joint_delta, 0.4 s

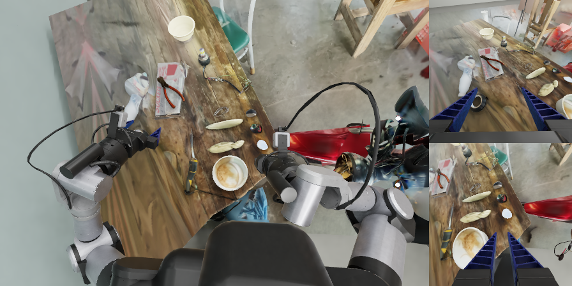R joints -51 -42 32 -143 -42 109 -12, 364 -90 121, 59 18 -78, 4 -98 -20, 26. L joints -14 47 30 -131 59 87 84, 444 321 203, 80 -22 -57, -27 -96 -1, 103. Camera 150 1 862, 33 12 -94, 4 -99 -11

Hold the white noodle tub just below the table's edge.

R434507565517414497613499
